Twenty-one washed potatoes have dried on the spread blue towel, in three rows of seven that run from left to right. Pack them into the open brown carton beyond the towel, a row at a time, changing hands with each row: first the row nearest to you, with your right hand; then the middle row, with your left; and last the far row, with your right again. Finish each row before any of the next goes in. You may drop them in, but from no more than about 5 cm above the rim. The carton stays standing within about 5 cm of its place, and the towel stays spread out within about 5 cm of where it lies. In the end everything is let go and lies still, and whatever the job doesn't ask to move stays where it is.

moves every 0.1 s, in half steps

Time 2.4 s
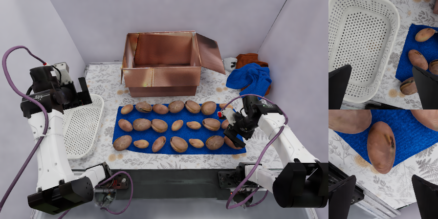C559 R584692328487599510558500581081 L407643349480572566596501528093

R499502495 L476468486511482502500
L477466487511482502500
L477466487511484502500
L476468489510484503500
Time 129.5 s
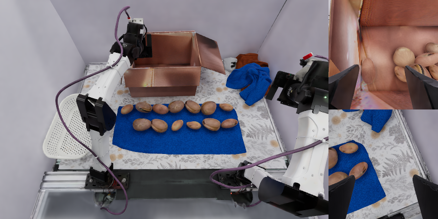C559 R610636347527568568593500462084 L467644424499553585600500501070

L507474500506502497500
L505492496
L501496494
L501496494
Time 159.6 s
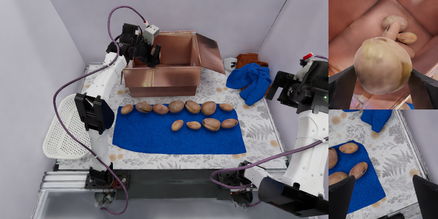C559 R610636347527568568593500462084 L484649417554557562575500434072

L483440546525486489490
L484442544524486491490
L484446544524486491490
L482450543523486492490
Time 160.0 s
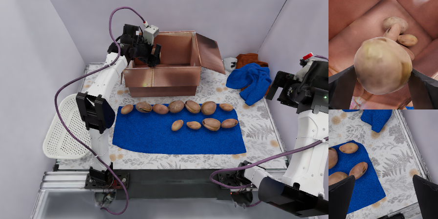C559 R610636347527568568593500462084 L485651419553557563577497436072

L481446542525488493490
L483442538526490494522
L482438536526490494522
L482438536526492494521
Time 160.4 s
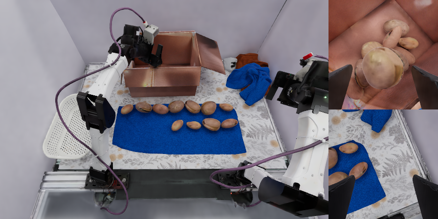C559 R610636347527568568593500462084 L485651420553555564578497438091

L479442529523492497500
L479448525520492498500
L479452520517492498500
L487456515514494499500
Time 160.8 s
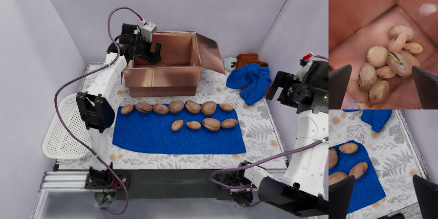C559 R610636347527568568593500462084 L483648423552551568580500440092

L494462506512498500500
L500468500508500498500
L500482496
L500488493
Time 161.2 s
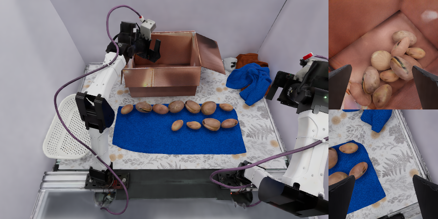C559 R610636347528568568593500462084 L482645425551548571580502441092

L500490493
L500492493
L501496494
L500500496
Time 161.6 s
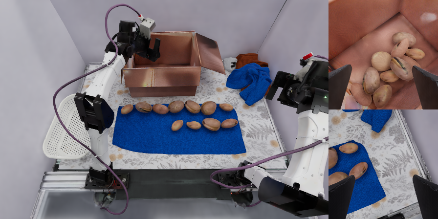C559 R610636347528568568593500462084 L482643424552547572580502441092

L502506497
L501510498
L501510498
L501510498
L501510498
L501510498
L501510498
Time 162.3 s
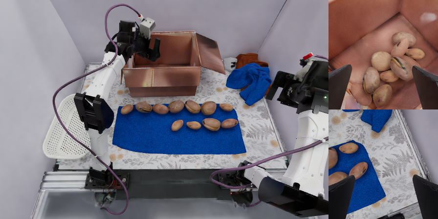C559 R610636347528568568593500462084 L482643424552547571580502441092

L501508498
L501504498
hold
hold
hold
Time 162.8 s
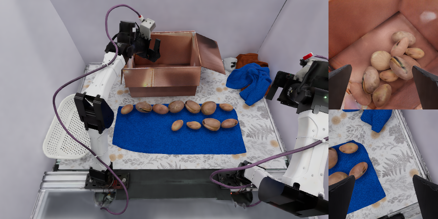C559 R610636347528568568593500462084 L482644424552548571580502440092

L509488473499500502473
L516476447496500502473
L522468434496500502481
L524458422498500503500
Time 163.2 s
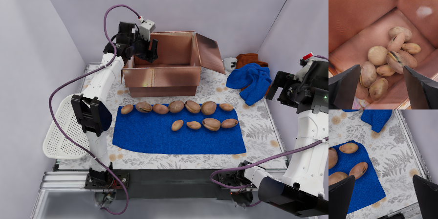C559 R610636347528568568593500462084 L483642418552549570580501440066

L534464413497500505500
L532482408492498507500
L531502410488498509500
L528518410486496513500
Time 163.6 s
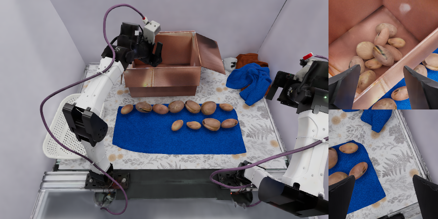C559 R610636347528568568593500462084 L489636404554550568578502437066

L525528415486496513500
L526540418485496514500
L524548422485496514500
L523552428485496514500
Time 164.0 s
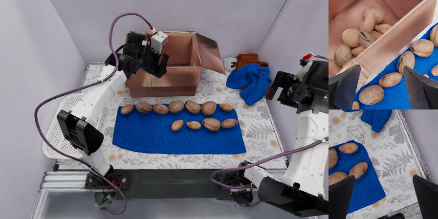C559 R610636347528568568593500462084 L494641391552557563576502435066

L523560432485496514500
L521564436488498514500
L521566439488498514500
L524568442489498512500
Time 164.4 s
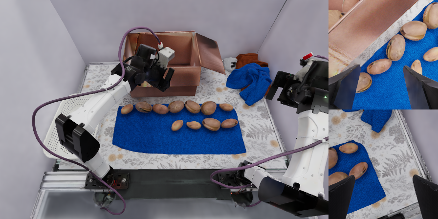C559 R610636347528568568593500462084 L497651379550566556574501433066

L527562449491498511500
L527562453494498510500
L528562456494498510500
L527562458495498509500
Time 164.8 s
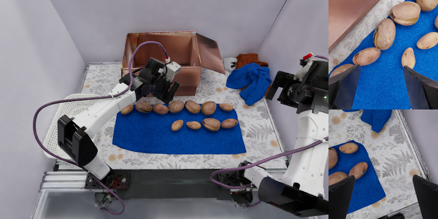C559 R610636347528568568593500462084 L501662369547573550572500431066

L528562459496498507500
L528564459496498507500
L528564459498498508500
L528562463498498508500
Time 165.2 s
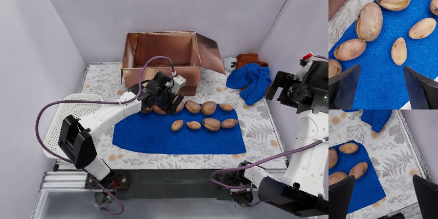C559 R610636347528568568593500462084 L505673360546578544570499429066

L527564465498498508500
L525560468499498506500
L524556474499498506500
L519548483499498506500
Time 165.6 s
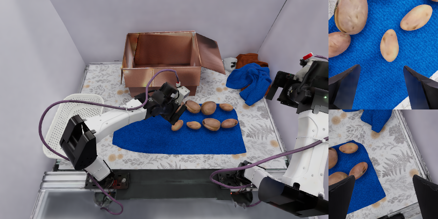C559 R610636347528568568593500462084 L507681353544580540568499427066

L518542489500496504500
L516542493500496507500
L512546491499496509500
L511544493499498509500
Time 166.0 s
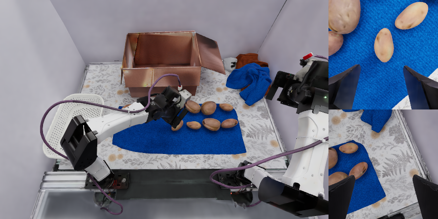C559 R610636347528568568593500462084 L509684350545580540568498427066

L509546496498496508500
L506548497497496510500
L507546495497496510500
L508546493498498511500
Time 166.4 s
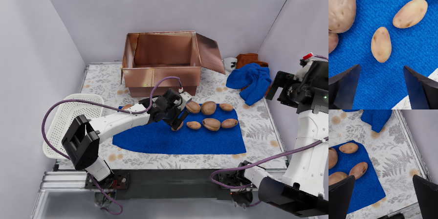C559 R610636347528568568593500462084 L510686349544581539568498427066

L507542495499498509500
L504538500499498509500
L502534504499496509500
L502530504499496509500
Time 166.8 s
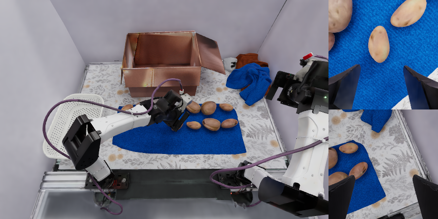C559 R610636347528568568593500462084 L511687348544581538567498426066

L502530504499496509500
L502528504499496509500
L502526504500496507500
L501514503
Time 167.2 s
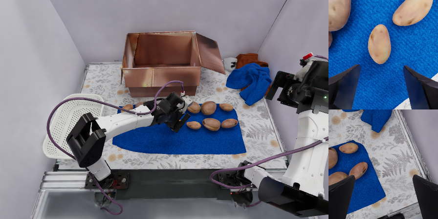C559 R610636347528568568593500462084 L511691348541583538568500427066

hold
L501496503
hold
hold
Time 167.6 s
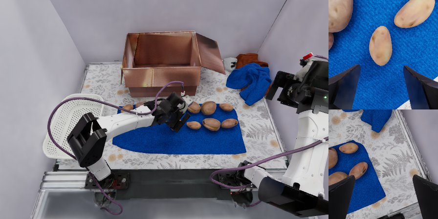C559 R610636347528568568593500462084 L511691349540583539569501428066

hold
L504522505
L508544514
L513564517
L515576518
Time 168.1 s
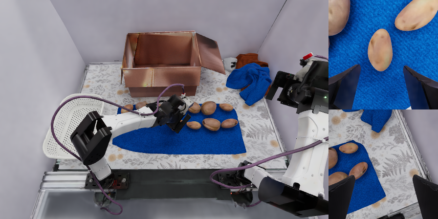C559 R610636347528568568593500462084 L512696350540583539569501428066

L516568516
L518554517
L518538517
L517532514
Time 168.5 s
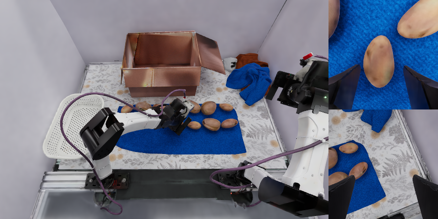C559 R610636347528568568593500462084 L514706351540583539569501428066

L510520510
L506512506
L502506504
L501506503
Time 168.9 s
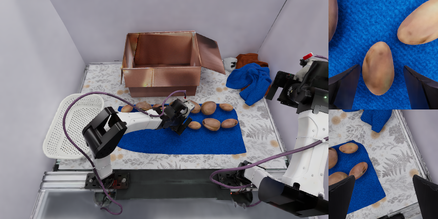C559 R610636347528568568593500462084 L515707352541582540569501428066

L499506502
L498508499
L497508501497502501460
L497506501499502502460
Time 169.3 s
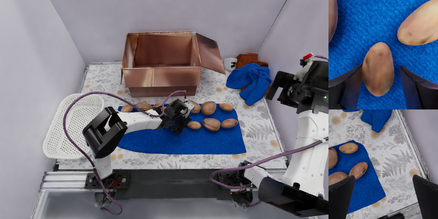C559 R610636347528568568593500462084 L515708352541582540569501428055

L497504501499502502460
L498502499499502502460
L498502499497502501460
L498502499497502501460
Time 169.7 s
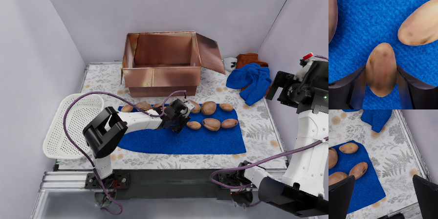C559 R610636347528568568593500462084 L515708353541582539569501427042

L497478505501500498490
L497454510504498498490
L493414524508496493490
L490374538514492492490
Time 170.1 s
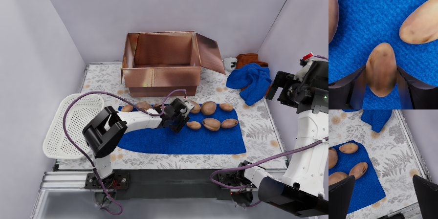C559 R610636347528568568593500462084 L514707353540583538569501428042

L488334560521490484490
L498348552522492482490
L494342554523492483490
L484352556520492486490
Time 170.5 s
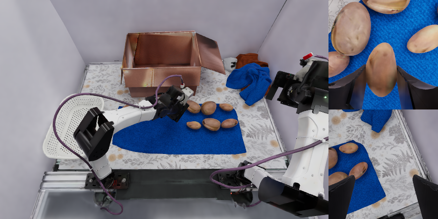C559 R610636347528568568593500462084 L513690362543578546572502430042

L477342568521490487490
L481366554520492486490
L479358553522492485490
L478354550522492485490
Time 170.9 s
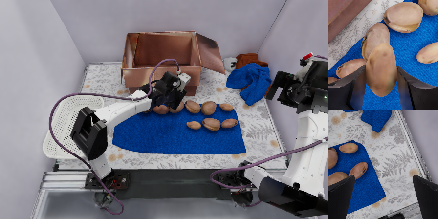C559 R610636347528568568593500462084 L510676372543573553575503434042

L475332568525492480490
L480358555523492481490
L477364556522492482490
L475376555520494486490
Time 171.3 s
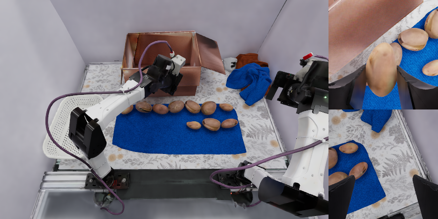C559 R610636347528568568593500462084 L507659382545564562579504439042

L474354573524494482490
L468350597528490479490
L463366601527488481490
L471404591521490484490
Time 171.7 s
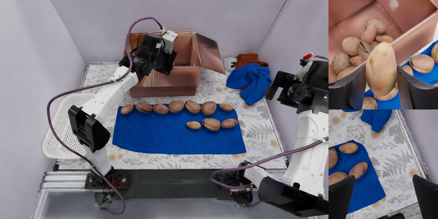C559 R610636347528568568593500462084 L502640397546552572583504444042

L477430584517494487490
L481446577515494486490
L490454550513498489490
L494468547510498490490
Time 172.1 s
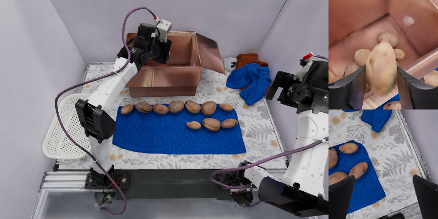C559 R610636347528568568593500462084 L497638411544548576586503449042

L499474546513498489490
L502476552513498489490
L499478546513496489490
L502472540513496489490
